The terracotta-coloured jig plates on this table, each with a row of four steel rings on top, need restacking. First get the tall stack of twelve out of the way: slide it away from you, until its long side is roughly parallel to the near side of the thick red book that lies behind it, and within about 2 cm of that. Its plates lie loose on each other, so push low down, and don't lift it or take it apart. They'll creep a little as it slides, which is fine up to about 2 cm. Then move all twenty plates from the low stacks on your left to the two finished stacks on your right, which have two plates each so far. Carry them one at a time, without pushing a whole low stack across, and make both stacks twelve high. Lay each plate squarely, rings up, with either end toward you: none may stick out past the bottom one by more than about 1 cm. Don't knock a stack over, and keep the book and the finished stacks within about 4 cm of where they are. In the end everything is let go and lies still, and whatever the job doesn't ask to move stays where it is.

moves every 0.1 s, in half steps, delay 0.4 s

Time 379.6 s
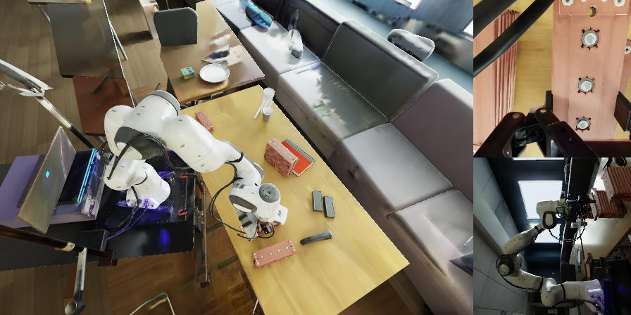C557 R529749313501600497460504592061e439614348

R549502452508506502490
R547504460508502502490
R542504468511498503490
R540504469511498503490
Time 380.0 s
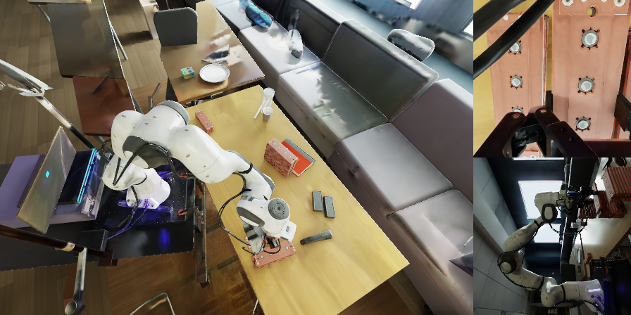C557 R535750299501600496468504595061e444618344

R535502476510496501490
R532502480510496501490
R528504489510494501490
R526502493510494501490
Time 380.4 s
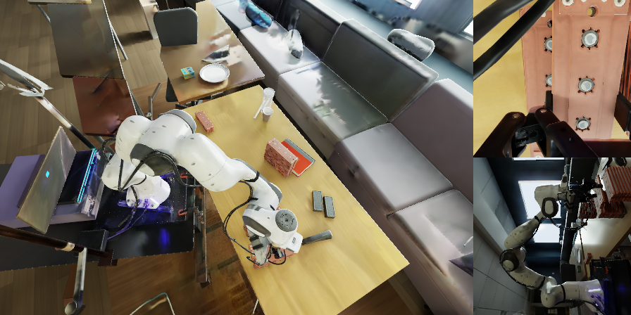C557 R539751292500600496471504596061e448623341

R525502495510494501490
R521500497510494501490
R521502500512494500490
R519506501512494500490
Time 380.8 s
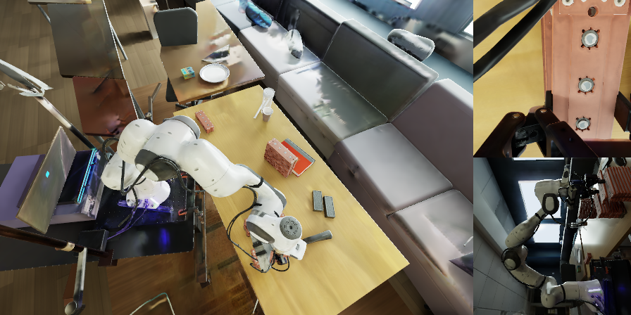C557 R541752287500600496472504596061e450626339

R517506502512494500490
R517504506510494501490
R517500509510494501490
R516496512512494500490
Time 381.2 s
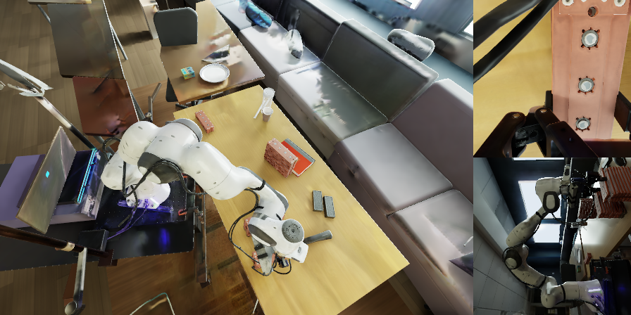C557 R543753285500600496472504596061e452628338

R514494513512494500490
R512492514512494500490
R512494514512494500490
R511494512509496500490
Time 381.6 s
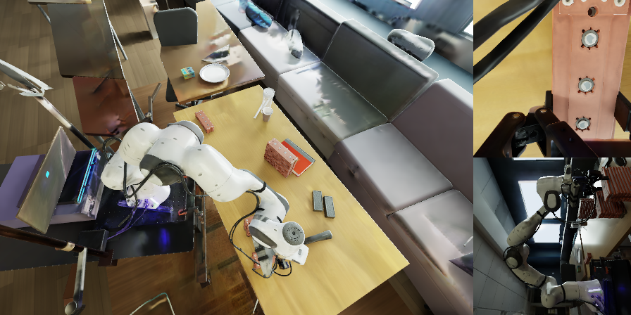C557 R543755284500600496471504596061e452629337

R509498509506498499490
R505500504
hold
hold
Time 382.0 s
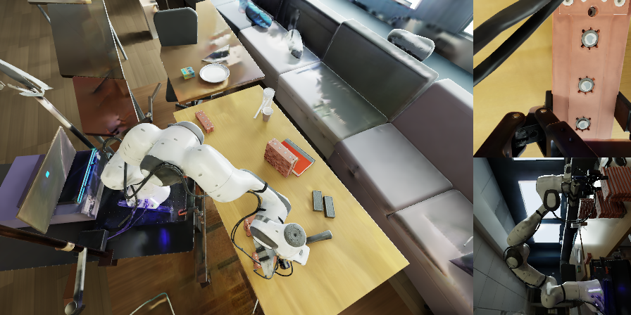C557 R544754285500600499470501595061e453630337

hold
hold
hold
R498510501
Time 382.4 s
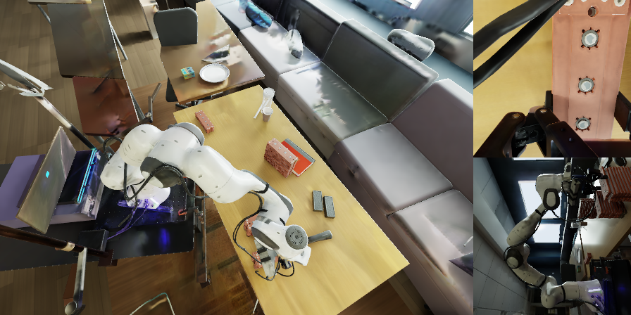C557 R545754286500600501469499595061e453630336

R499522503
R501520502
R503516501
R503508498497500499514
R505504497497500499512
R505504497497500499512
R505504497497500499505
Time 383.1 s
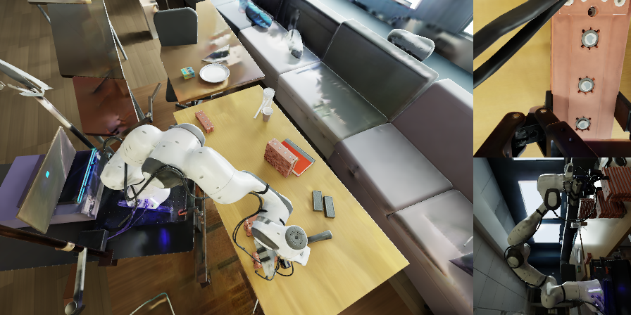C557 R544756286499600501469498595061e453631336

R501506497
R499508498
R499506498
hold
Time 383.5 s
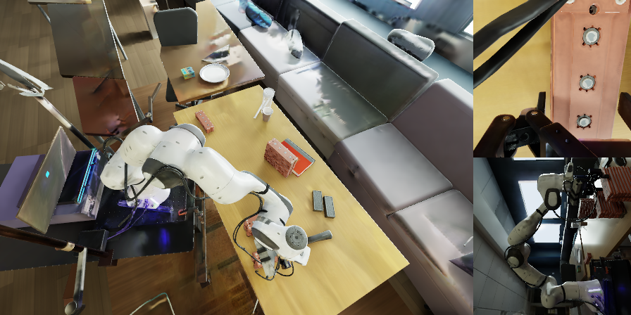C557 R545756286500600501469499595073e454631336

hold
hold
hold
R497484502498500501516
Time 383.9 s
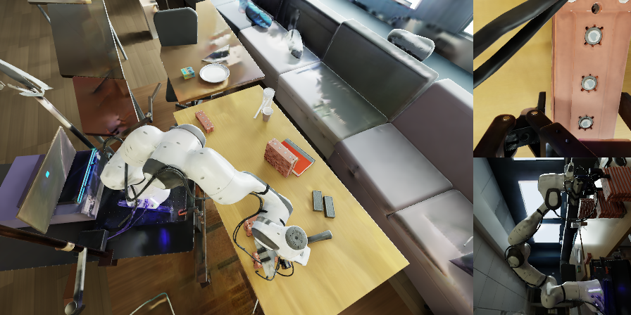C557 R545757286500600501469499595073e454632336

R494472506498500501516
R483454528498502501514
R472440548498502501505
R455442571499498503500
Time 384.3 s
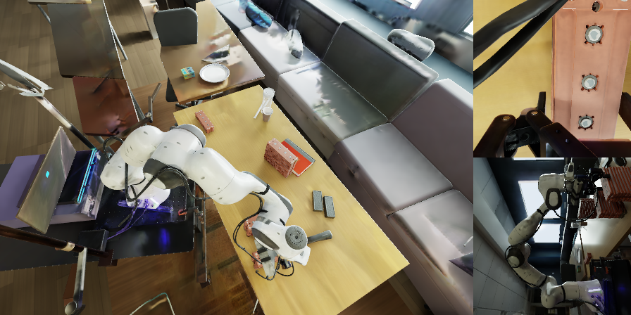C557 R545757286500600501469499595075e454631336

R438448587499494503500
R431456591499492503500
R428466593499490503500
R426474594498488501500
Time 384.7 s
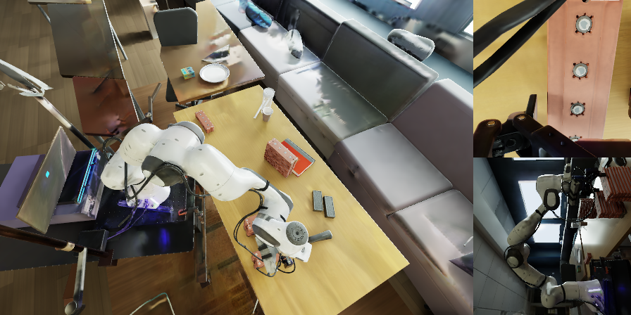C557 R546752291501600500468500595089e452628339

R428478593500488500500
R429482594500486500500
R429482594500486500500
R431482593500484500500
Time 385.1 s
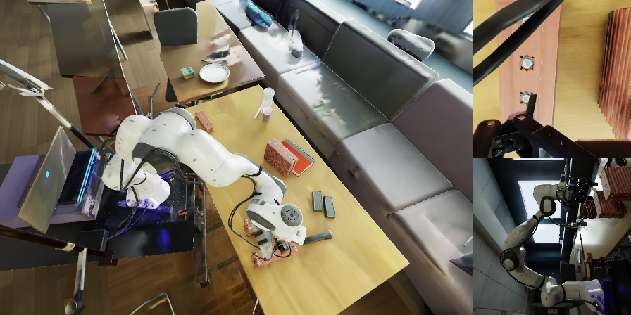C557 R540748304500600500462500593089e446620344

R432484592500482500500
R432486592500482500500
R434486592497480499500
R435488589497480499500
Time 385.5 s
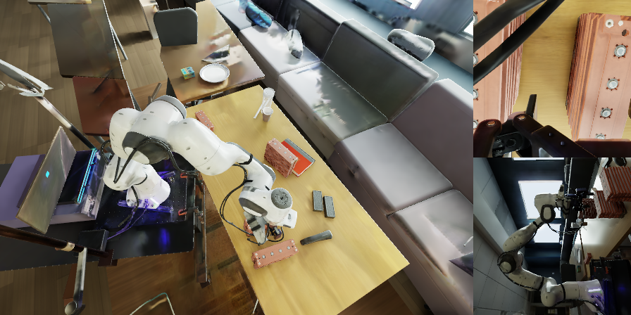C557 R533747317500600501455499589089e441614349

R435488589499478498500
R437490588499480498500
R436490586499478498500
R436492586499476498500
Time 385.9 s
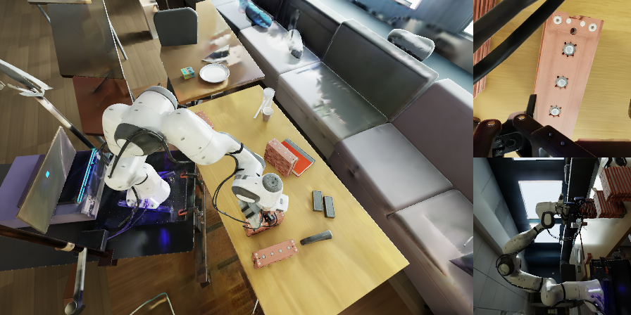C557 R527747331499600500446499584089e435610353

R437492585499476498500
R439492584499474498500
R439492584499474498500
R440492581499474498500
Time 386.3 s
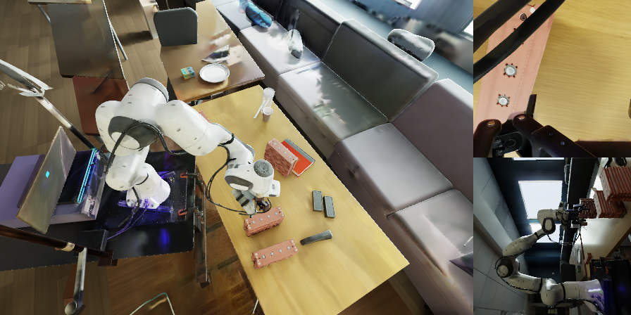C557 R521748343499600501438499579089e431607356

R442494580499472498500
R441496579499470498500
R443496578499470498500
R443496578499470498500
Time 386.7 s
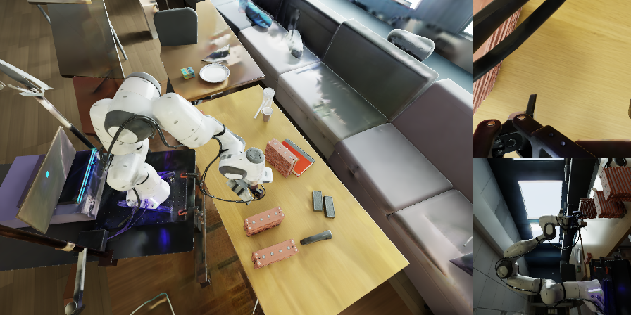C557 R514749359499600501428499570089e427605360

R443496578499470498500
R444496577499470498500
R446498576499468498500
R446498576499468498500
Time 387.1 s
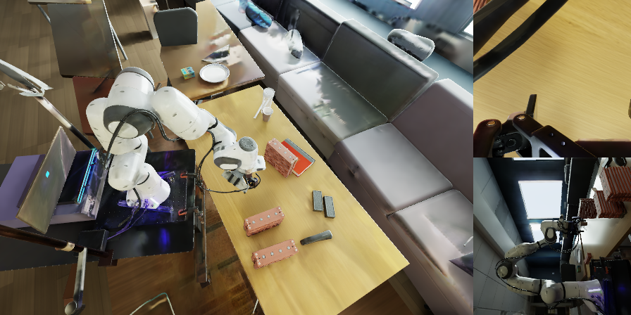C557 R507750373499600501420499560089e424604363

R448500575499468498500
R448500575499468498500
R450500574498468497500
R450502574498470497500
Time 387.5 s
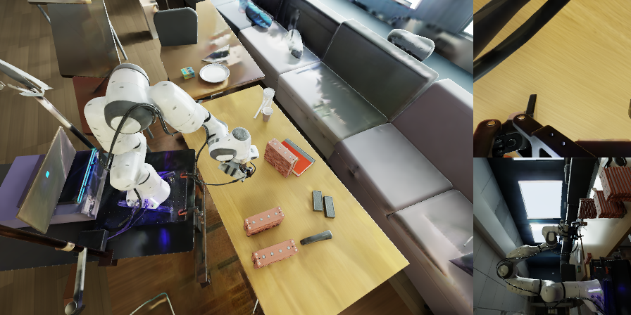C557 R501752386499600501412499547089e422603366

R450502574499470498500
R450504576499470498500
R454506574499470498500
R455510575499472498500
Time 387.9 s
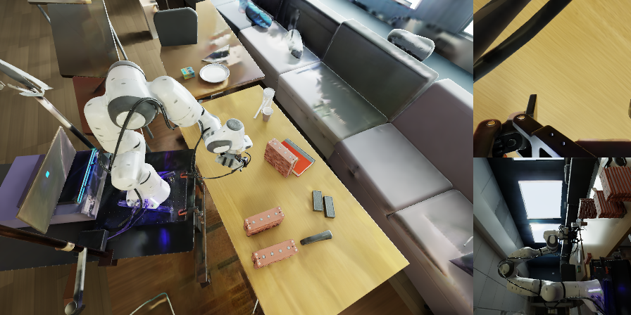C557 R494753400499600501406499533089e421603369

R456514577499472498500
R456516577499474498500
R457516579499474498500
R461516581498474501500
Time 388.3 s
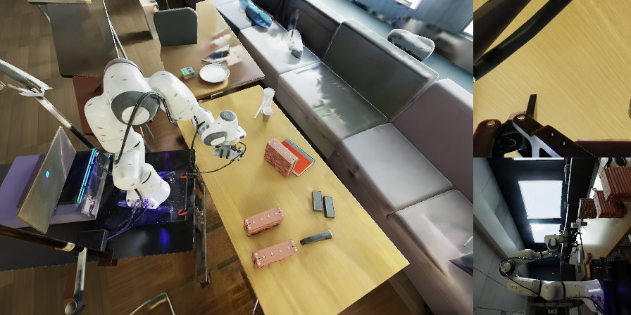C557 R487754413499600501402499519089e421603372

R463514582498476501500
R465516586500476500500
R465516586500476500500
R465518586500478500500
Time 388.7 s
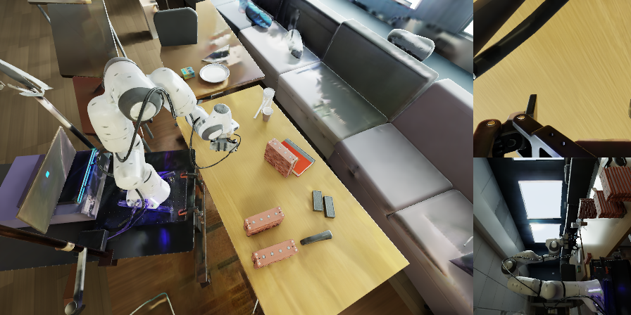C557 R480757425500600500400500504089e422604376

R466518587498478501500
R467520589498478501500
R466520587497478499500
R465520586497480499500
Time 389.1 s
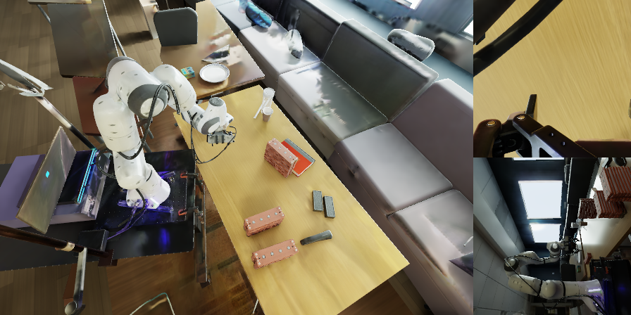C557 R474759438500600501401500490089e424606381

R465520586498480501500
R467520585498480501500
R467520585497480502500
R467520585496482500500
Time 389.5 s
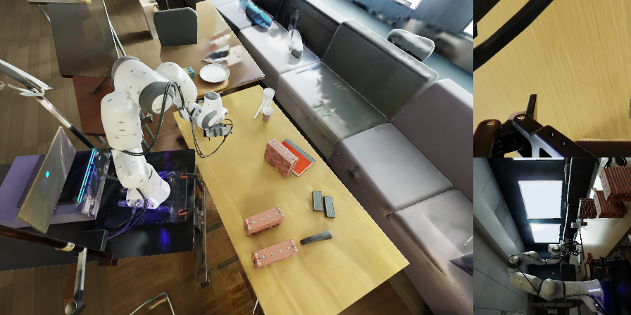C557 R468761452500600501403500478089e426609387

R466520583494482501500
R466520583494482501500
R466520583494484501500
R468520582495484498500
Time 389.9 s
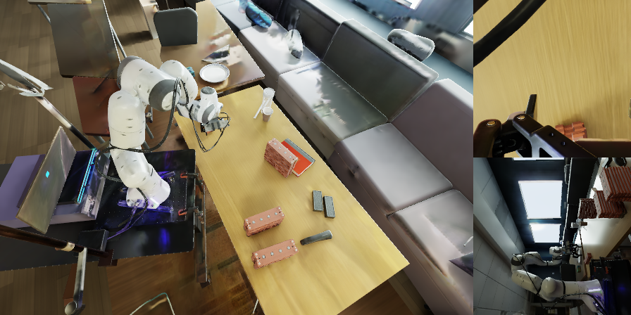C557 R462764465500600502406501467089e428613393

R469522584495486498500
R469522584495486498500
R469522584493486499500
R471524583493488499500
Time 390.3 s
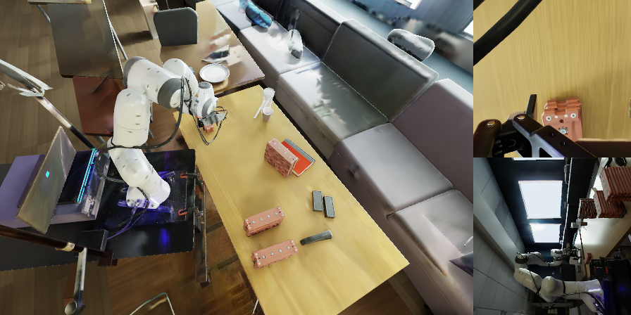C557 R455767478500600502410501457089e430618400

R471524585495490498500
R473524579496492500500
R483520560495496498500
R488516548495498498500
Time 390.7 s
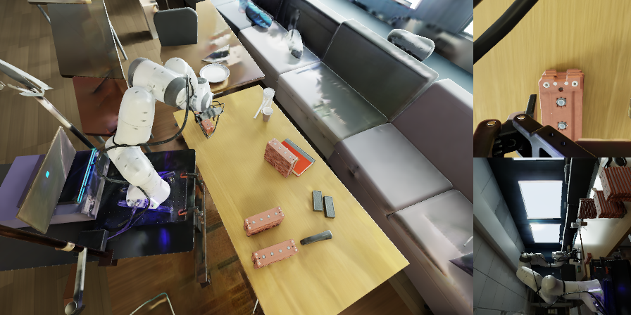C557 R449769491500600502413501450089e430623407

R493514541
R494510535495502498500
R494510531495502498500
R496508525495502498500
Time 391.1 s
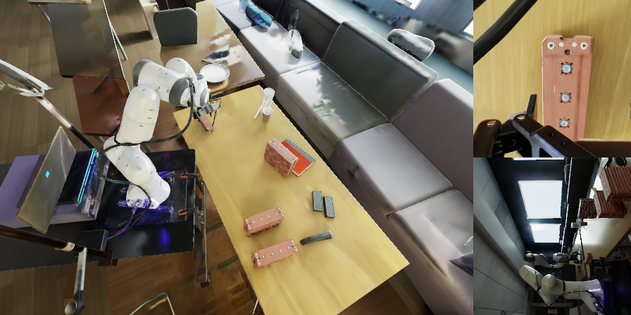C557 R444772501499600502416501447089e430629413

R497508520495502498500
R500506516494502497500
R501506513494502497500
R501506513494502497500
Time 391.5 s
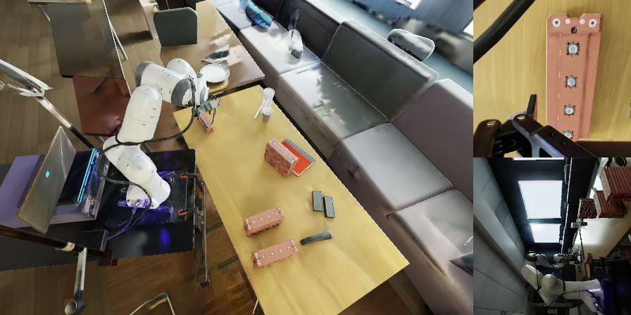C557 R442774507499600502416500446089e430633417

R501506511494502497500
R503504505494502497500
R505502502494502497500
R508500498494502497500
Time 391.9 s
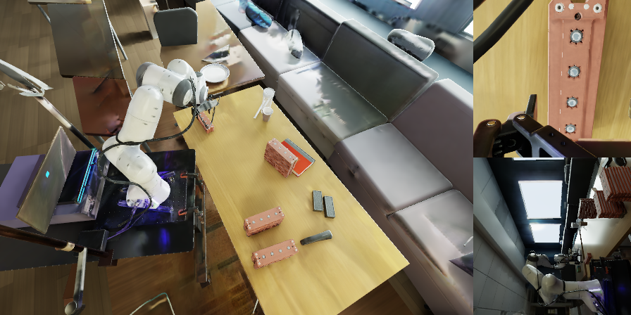C557 R441775510499600502416500446089e429635419

R509498495494502497500
R510498494495502496500
R509498495
R507498496
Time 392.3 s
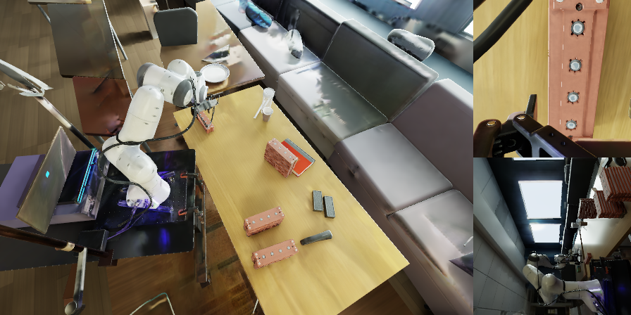C557 R440776511498600502416500446089e429636420

R505498497
hold
hold
hold
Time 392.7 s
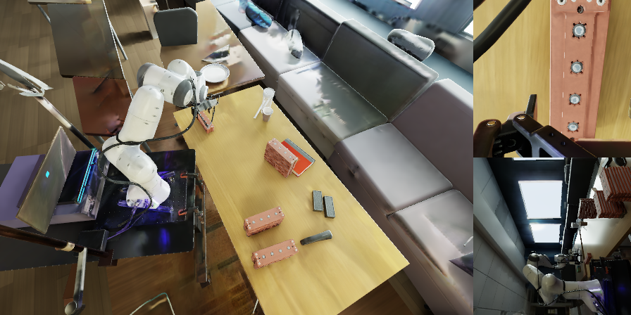C557 R441776511499600501415500447089e429636420

hold
hold
R499518498
R501538497501498502500
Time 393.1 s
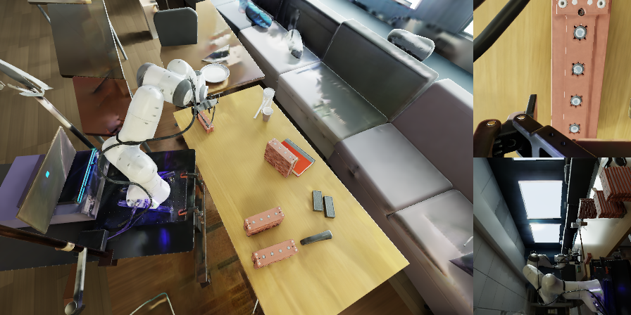C557 R441776511501600500415500447089e429637420

R499556498
R499570503
R499562510
R499548514
R500528516
R500514516
R500504516
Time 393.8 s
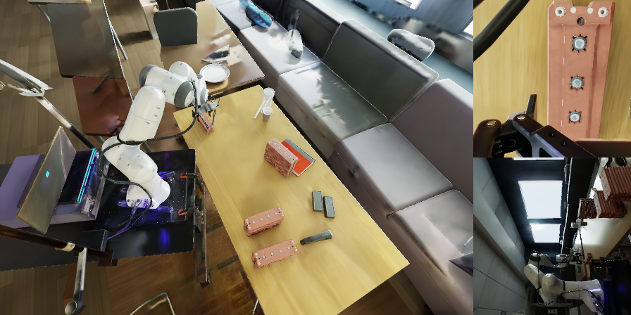C557 R441784508500600497416499446089e430640422

R499502514
R500504512
R499504510
R499504507503500501460
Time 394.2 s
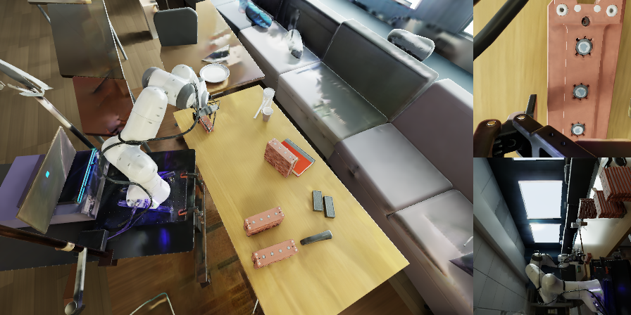C557 R441787509500600498416499446089e430643423

R498504505503500501460
R499502503500500500460
R499502503500500500460
R501500502500500500460
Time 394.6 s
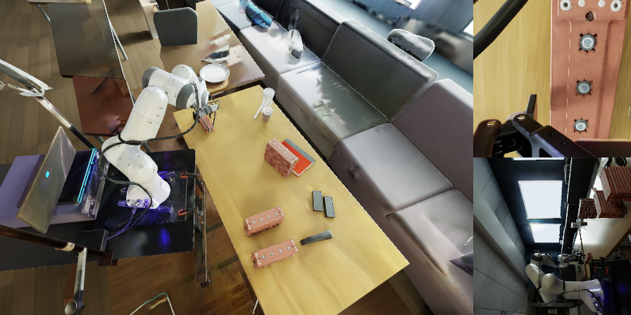C557 R441787510500600499416499446087e430643424

R500500500500500500460
R500500500500500500460
R500500500500500500460
hold
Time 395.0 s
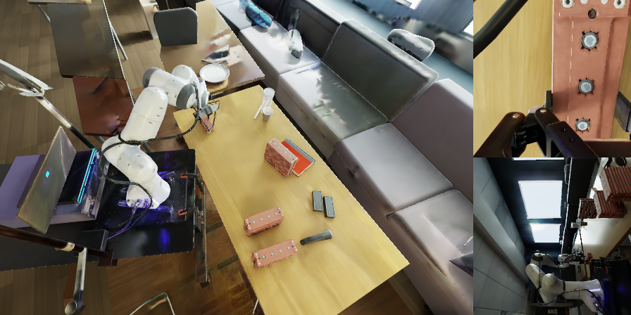C557 R441787510500600500416500446061e430644424

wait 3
R500484500
R499468498
R511450478
R521434456
R532426430498502501490
R535426407498504501490
R535432394499508503490
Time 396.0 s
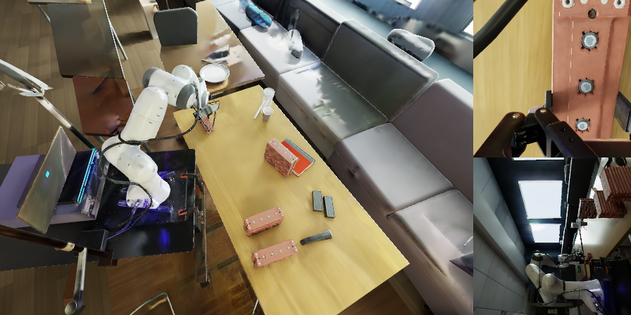C557 R442787511500600500416500446061e431642423

R530438389499510503490
R527442389500510504490
R524444391500514504490
R522444392500516504490
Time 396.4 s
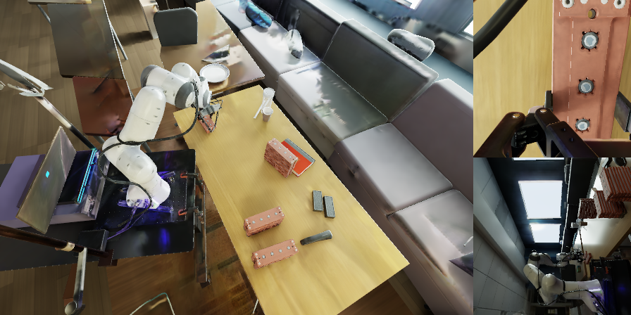C557 R449780503501600500414501450061e432636418

R521446394502518503490
R521446394502520503490
R523448393502522503490
R526450394501522502490
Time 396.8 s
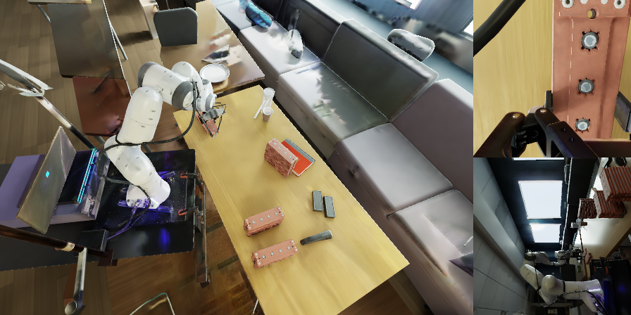C557 R456776490501600499410501456061e433629410

R528452393501524502490
R528454393501526502490
R527454396503528501490
R527454396503528501490
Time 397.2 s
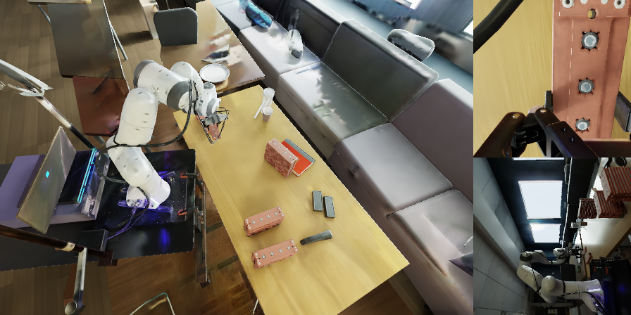C557 R462772477500600499406500466061e434622402

R527456396502528499490
R527456396500530500490
R527458396500530500490
R528458398502532499490
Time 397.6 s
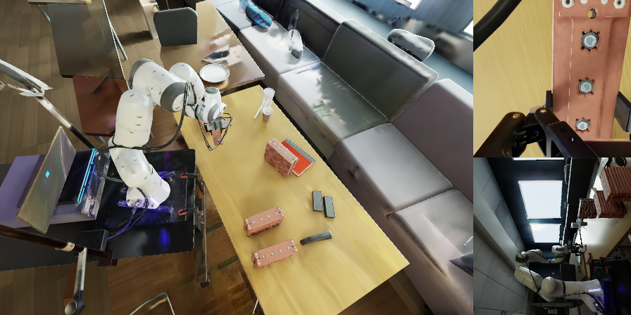C557 R468769464500600499402500479061e433617395

R528460398502532499490
R528460398502534499490
R526460399502534499490
R525462401502534499490
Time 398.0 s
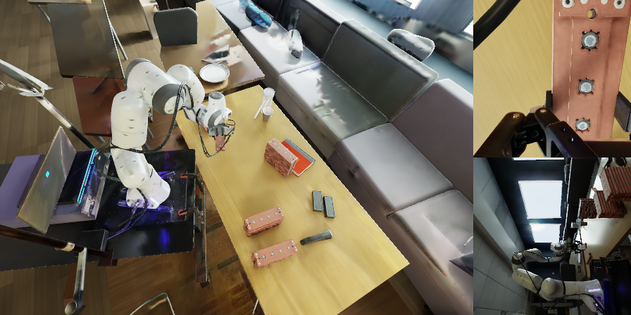C557 R475766450500600499400500494061e432613389

R525462401502534499490
R526464403502534499490
R526464403502534499490
R526466403503534501490
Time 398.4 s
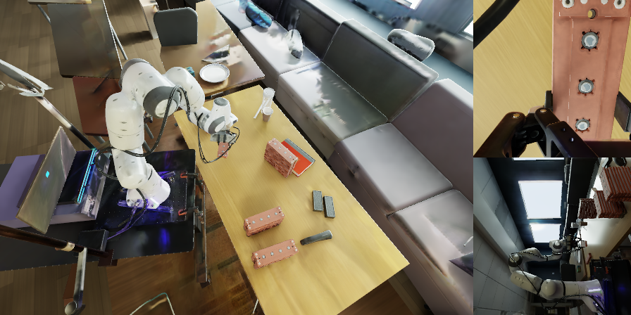C557 R482763437500600499401500511061e430610383

R526466403503536501490
R524466404503534501490
R523468402500534500490
R522468403500532500490
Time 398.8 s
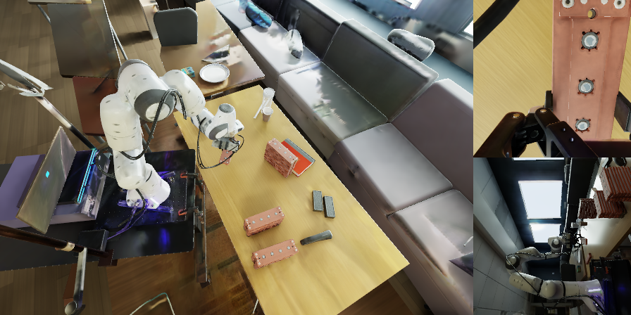C557 R489761423500600499404500527061e429608378

R521468406501532502490
R519468407501534502490
R519468407502534503490
R519470407500534504490
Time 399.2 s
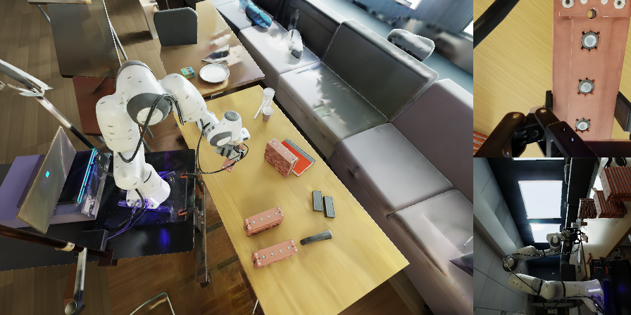C557 R496758410501600499410501544061e428607374

R520470409500532504490
R522470412500532504490
R526470415502532503490
R527470416503532505490
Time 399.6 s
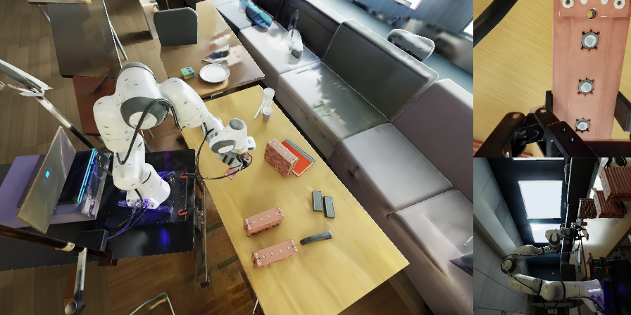C557 R502757396502600500419502558061e428606370

R527472416503532505490
R529474415503530505490
R529476417503530505490
R529480417503528505490
